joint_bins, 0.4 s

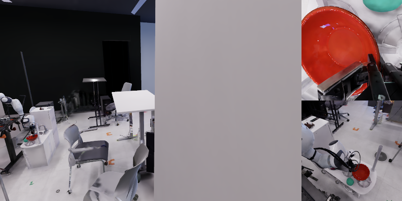R joints 20 83 -20 -83 -9 166 10, 623 -36 77, 11 -35 -93, -25 90 -37, 8. Camera 1980 -2633 1281, 22 94 -26, 97 -23 0

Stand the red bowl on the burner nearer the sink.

143 126 131 128 129 119 142 0
